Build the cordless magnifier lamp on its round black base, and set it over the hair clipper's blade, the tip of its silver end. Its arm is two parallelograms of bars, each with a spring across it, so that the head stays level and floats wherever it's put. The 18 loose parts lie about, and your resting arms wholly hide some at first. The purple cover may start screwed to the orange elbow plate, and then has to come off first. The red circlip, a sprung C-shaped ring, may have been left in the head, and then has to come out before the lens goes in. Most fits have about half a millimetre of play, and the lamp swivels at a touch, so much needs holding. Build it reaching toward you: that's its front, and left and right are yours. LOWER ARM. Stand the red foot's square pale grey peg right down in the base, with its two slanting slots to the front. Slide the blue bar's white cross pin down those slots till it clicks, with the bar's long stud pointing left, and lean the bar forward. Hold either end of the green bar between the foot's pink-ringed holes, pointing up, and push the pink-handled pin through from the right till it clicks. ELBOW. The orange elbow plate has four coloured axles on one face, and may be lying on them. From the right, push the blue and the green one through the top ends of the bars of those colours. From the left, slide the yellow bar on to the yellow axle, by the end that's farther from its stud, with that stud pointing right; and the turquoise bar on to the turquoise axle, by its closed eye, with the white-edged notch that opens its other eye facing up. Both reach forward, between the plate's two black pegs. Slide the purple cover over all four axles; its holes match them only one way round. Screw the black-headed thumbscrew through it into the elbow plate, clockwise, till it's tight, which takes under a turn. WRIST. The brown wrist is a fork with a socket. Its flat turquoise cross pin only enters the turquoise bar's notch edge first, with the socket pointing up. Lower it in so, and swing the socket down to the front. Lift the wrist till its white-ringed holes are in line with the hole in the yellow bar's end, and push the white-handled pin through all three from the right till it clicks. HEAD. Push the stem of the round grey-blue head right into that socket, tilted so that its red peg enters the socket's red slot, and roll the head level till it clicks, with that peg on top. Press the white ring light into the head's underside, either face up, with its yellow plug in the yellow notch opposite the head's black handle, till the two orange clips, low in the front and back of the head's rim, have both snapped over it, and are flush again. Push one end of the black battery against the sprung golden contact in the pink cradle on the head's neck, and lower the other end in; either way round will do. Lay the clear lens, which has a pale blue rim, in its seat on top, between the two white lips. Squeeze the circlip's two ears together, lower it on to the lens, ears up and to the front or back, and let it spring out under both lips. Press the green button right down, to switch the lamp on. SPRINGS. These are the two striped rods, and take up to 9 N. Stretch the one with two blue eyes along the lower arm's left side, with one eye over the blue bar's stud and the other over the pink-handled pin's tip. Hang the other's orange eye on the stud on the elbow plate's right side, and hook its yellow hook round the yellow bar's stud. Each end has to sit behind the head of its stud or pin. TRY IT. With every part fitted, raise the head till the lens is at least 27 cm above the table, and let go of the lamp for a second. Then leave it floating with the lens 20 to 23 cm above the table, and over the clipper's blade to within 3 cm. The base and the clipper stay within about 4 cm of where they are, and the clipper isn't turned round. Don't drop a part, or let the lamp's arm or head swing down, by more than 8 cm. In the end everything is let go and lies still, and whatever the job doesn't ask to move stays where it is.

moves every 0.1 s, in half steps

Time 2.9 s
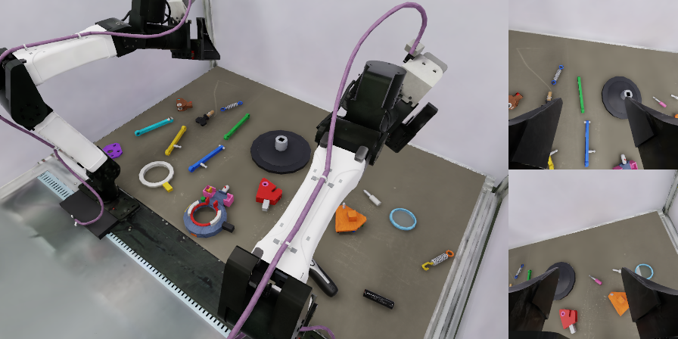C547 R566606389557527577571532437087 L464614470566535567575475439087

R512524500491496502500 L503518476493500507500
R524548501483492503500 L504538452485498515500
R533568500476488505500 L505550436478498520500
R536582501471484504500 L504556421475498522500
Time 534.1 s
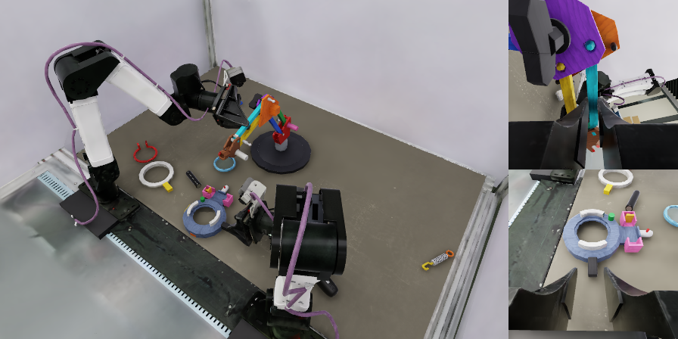C547 R484683376415526546548501588037 L493637424592495462481408466012

R502496502
R502496502
hold
hold
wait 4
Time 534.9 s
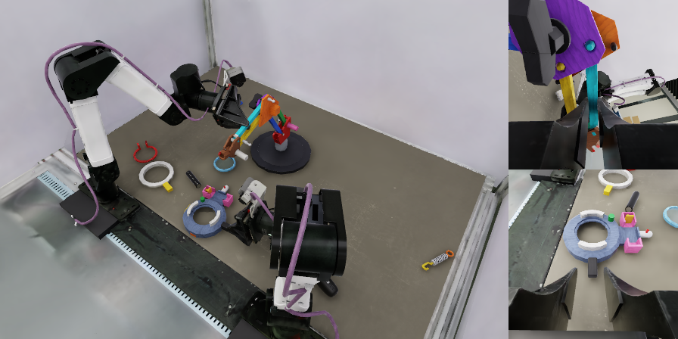C547 R484683376415526546548501588037 L493637424592495462481408466012

hold
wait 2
R493516507
R488530510
R485538511500498500500
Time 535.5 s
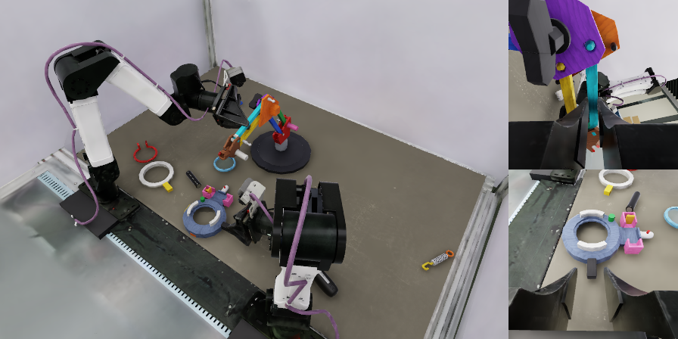C547 R483685376414526545546502589037 L493637424592495462481408466012

R487536512
R494518517506502499500
R494512517507504497500
R495512515505504497500
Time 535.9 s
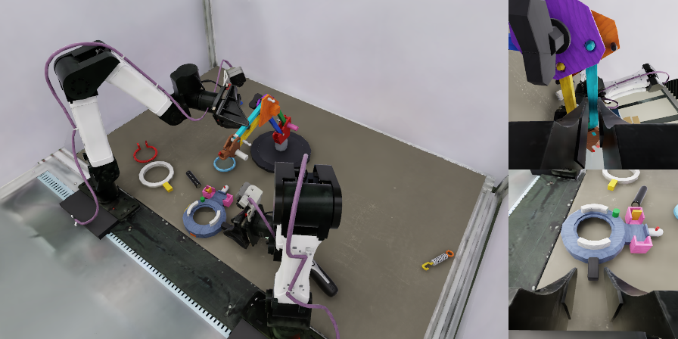C547 R481688377413525543545501589037 L493637424592495462481408466012

R493516513
R496518509
R498520512500506498500
R498518512500506498500
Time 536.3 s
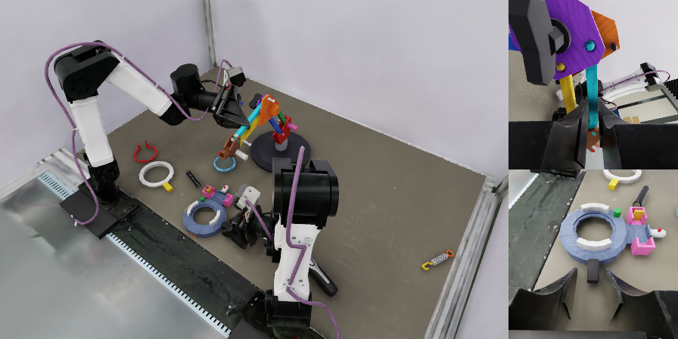C547 R480690377413525543544501590037 L493637424592495462481408466012

R496518511500506498500
R498512510500506498500
R500506508500506498500
R502506509500506498500
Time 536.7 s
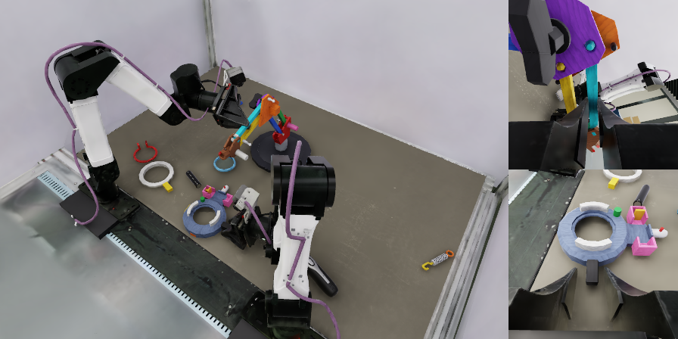C547 R479691378413524543545500590037 L493636424592495462481408466012

R503506505498506498500
R501508504496506497500
R502508502496504497500
R500508500
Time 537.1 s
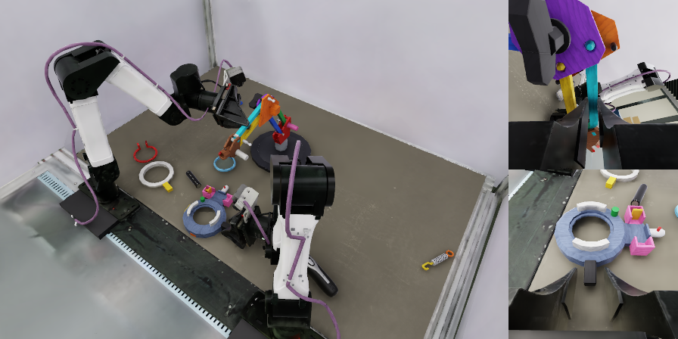C547 R480692379414525545546499589037 L493636424592495462481408466012

R502506500
R500504498
hold
hold
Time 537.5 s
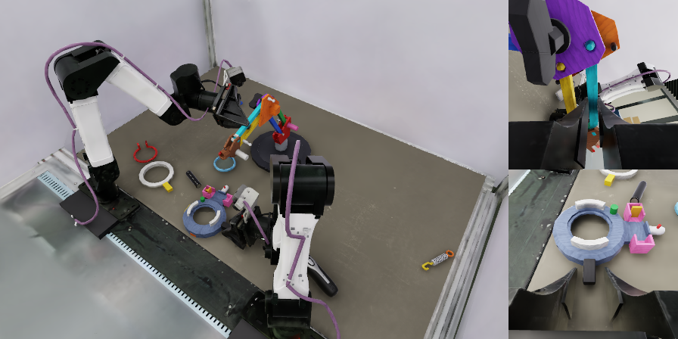C547 R480692379415526545547500588037 L493636424592495462481408466012

hold
R500500498500500500462
R500500498500500500462
R500500498500500500475
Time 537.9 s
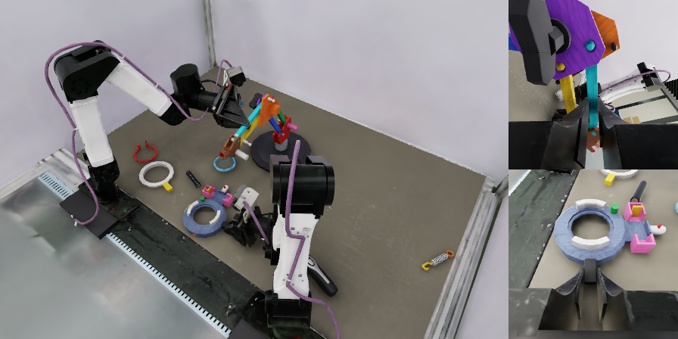C547 R480692379415526545547500588016 L493636424593495462481408466012

R500500500500500500485
R500500500500500500485
R500500500500500500485
R496456501494500499490
R493410503490502498490
R484382497477504491490
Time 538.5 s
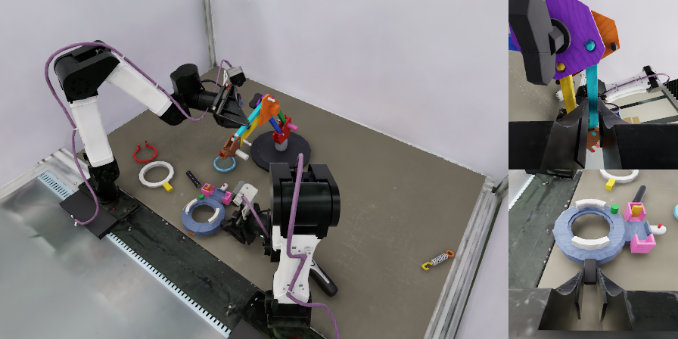C547 R479685379415526546547499588016 L493636424593495462481408466012

R478378496464504487490
R475416483440508482490
R479450465421512476490
R482458458421514468490
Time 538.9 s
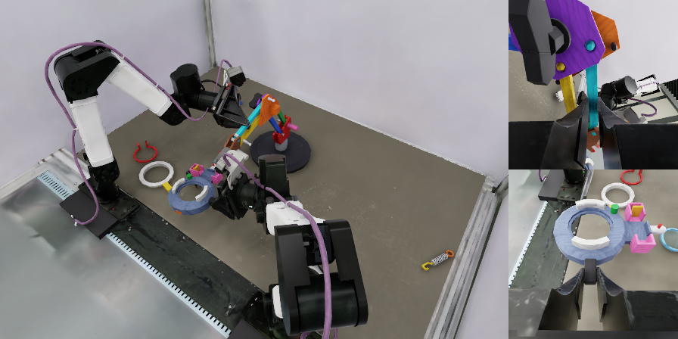C547 R473666379417538541547507588016 L493636424593495462481408466012

R486446458430514463490
R489434463440512461490
R491428465447512459490
R492430470452510456490
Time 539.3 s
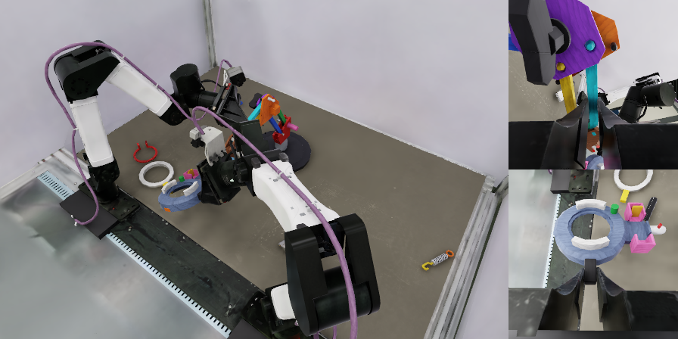C547 R469654375426561530551521583016 L493636424593495462481408466012

R494430470455510452490
R496426469461510449490
R496422469466508448490
R499420467470506445490
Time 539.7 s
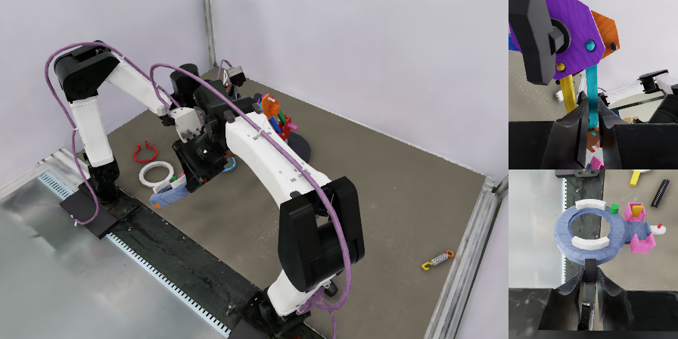C547 R464642372442580518556522580016 L493636424593495462481408466012

R502420470475506444490
R523436486480506447490
R544452503483508452490
R553474503487508465490
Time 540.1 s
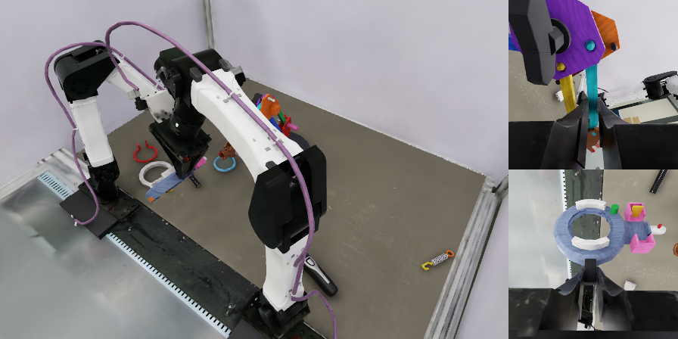C547 R462632372461591511560516579016 L493636424593495462481408466012

R544486497490506478490
R535492491495504487490
R523488497
R513484505
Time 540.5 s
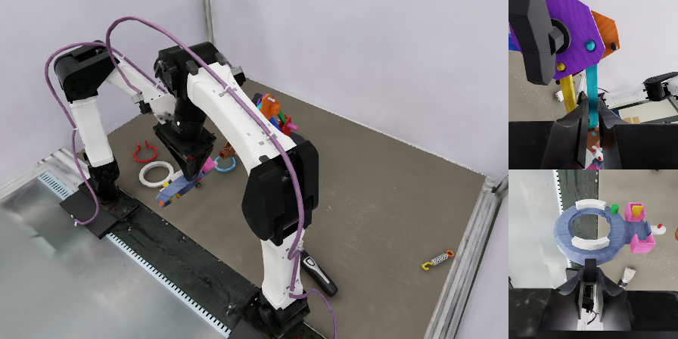C547 R466633370469595506562515577016 L493636424593495463481408466012

R511484508
R506486509
R505494505
R502498502
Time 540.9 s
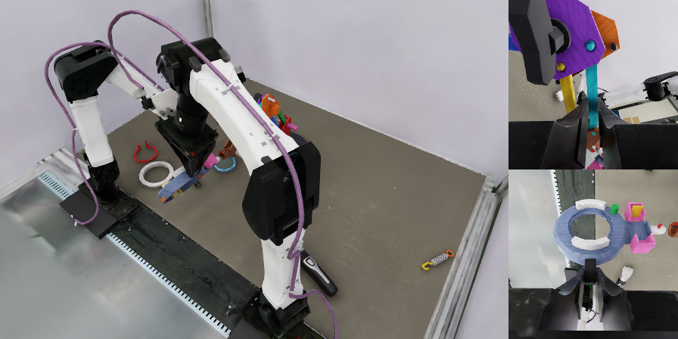C547 R467631371469595509563514577016 L493636424593495462481408466012

hold
hold
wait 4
R499500504
R501500504
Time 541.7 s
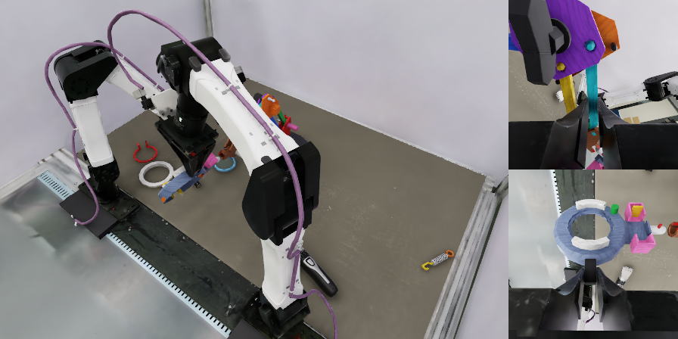C547 R467631372469595509563513577016 L493636424593495462481408466012

R503500507
R507500507
R506500509
R507502507
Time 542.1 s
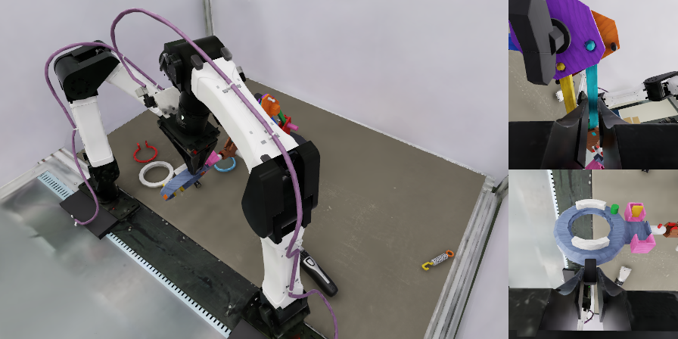C547 R468631373469595509563513577016 L493636424593495462481408466012

R507502506
R507502506
R507502506
R507502506
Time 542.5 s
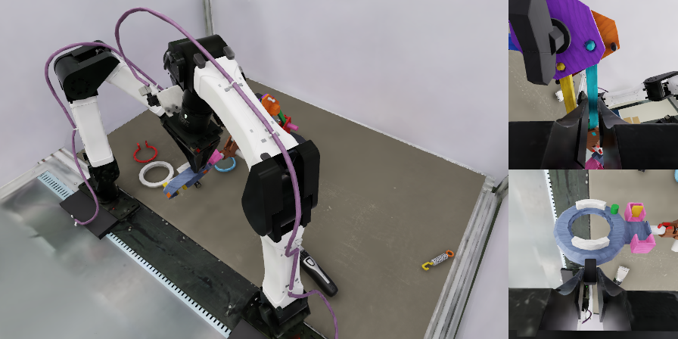C547 R470631375470595509563513576016 L493636424593495462481408466012

R507502507
R507502507500498500490
R507502507
R504502503
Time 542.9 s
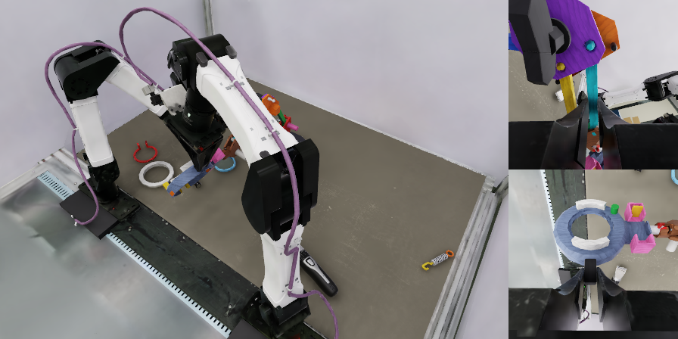C547 R471632376470595510563512577016 L493636424593495462481408466012

hold
hold
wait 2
R502498502
R505498507
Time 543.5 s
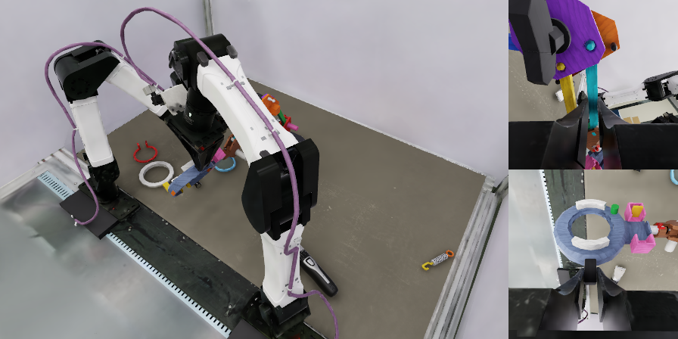C547 R471632377470595510563512577016 L493636424592495462481408466012

R507498507
R507498507
R505498505498500502490
R504496503
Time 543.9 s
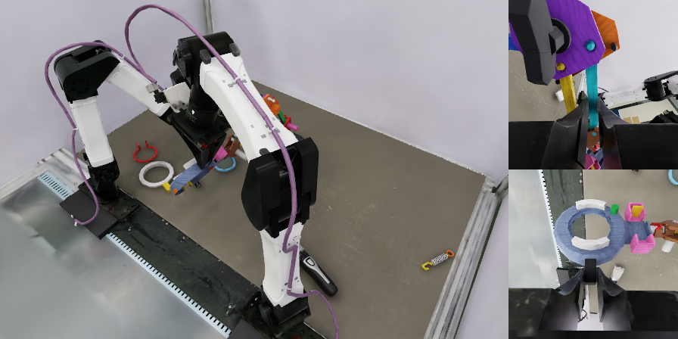C547 R472631378470595509563513577016 L493636424592495462481408466012

hold
hold
hold
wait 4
R503498505
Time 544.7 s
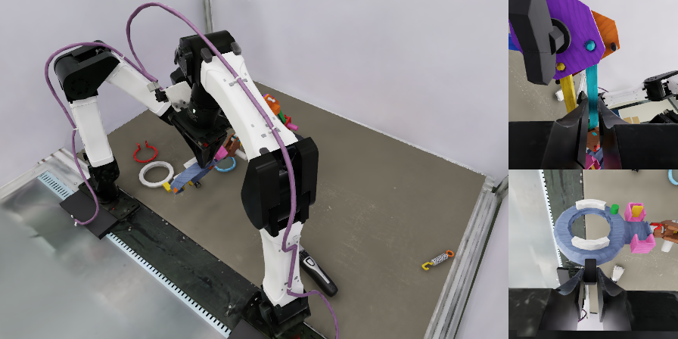C547 R473631378469595509563513577016 L493636424592495462481408466012

R506498509
R509498514
R513500517
R513500517
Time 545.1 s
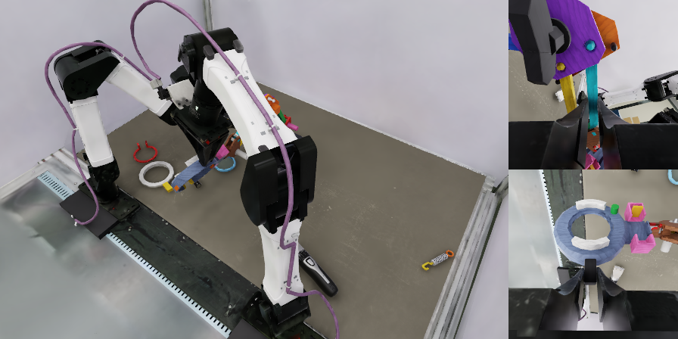C547 R473631380468595507563515576016 L493636424593495462481408466012

R512500513
R508500510
R508500510505500497490
R506500509505500497490
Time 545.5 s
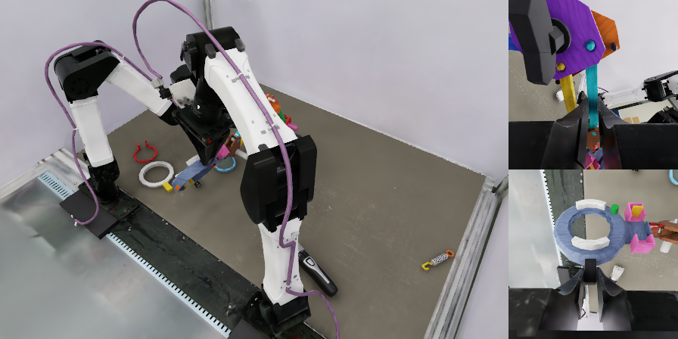C547 R474631380468594506562516577016 L493636424593495463481408466012

R506500509505500497490
R506500509505500497490
R506500509505500497490
R504500509
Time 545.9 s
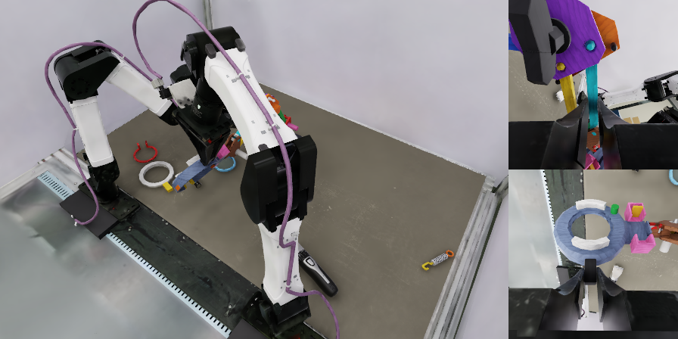C547 R474631380468594506562516577016 L493636424593495463481408466012

R504500509
R502500509
R502500509
R502500509
R502500509
R502500509
R503500507
R503500507
R503500507
R503500507
R501500506
R501500506
R501500506
R501500506
R501500506
R501500506
R501500504
R501500504
R501500504
R501500504
R511506506513504509490
R521512506523506517490
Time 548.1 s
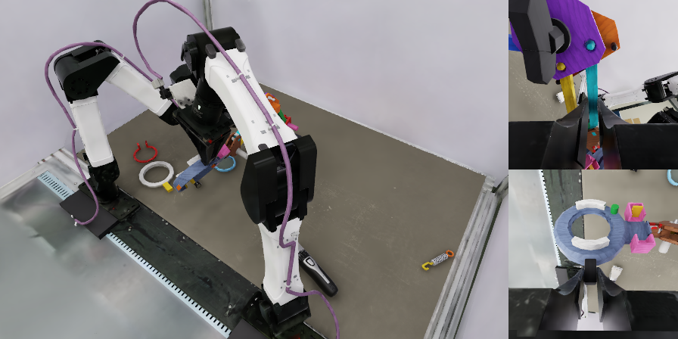C547 R474632380467594508561515578016 L493636425593494464481408465012

R522514500531508527490
R522510492532510535490 L499500496
R516510493531512537490 L499500496
R514512493531510539490 L497502493
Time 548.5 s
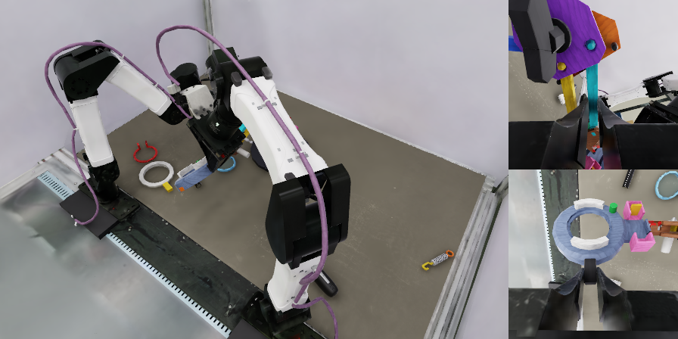C547 R478635378452584525561512578016 L493636426593494465481409464012

R512512492529510540490 L497502493
R510514492529510540490 L497502493
R506516491529510540490 L497502493
R504516491529510540490 L497502495
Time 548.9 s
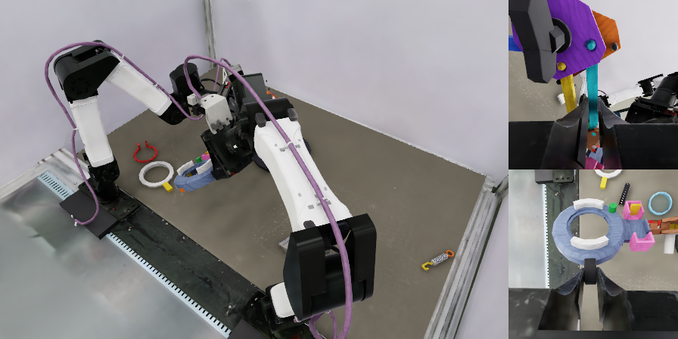C547 R480638376438568539561511578016 L493636426593494465481408465012

R502516490526510542490 L497502495
R502516492524510544490 L497502495
R500516492523510546490 L497504495
R498518491523510546490 L497504495
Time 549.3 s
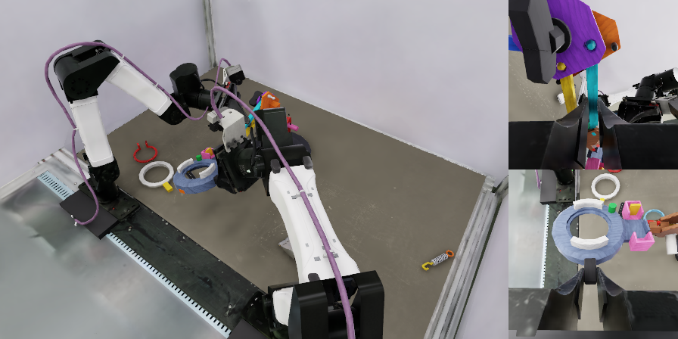C547 R481642375430552549562511578016 L493636425593494465481408465012

R495510495515508536490 L496502497
R493508496514506533490 L496502497
R492506498510504531490
R493512496514504531490
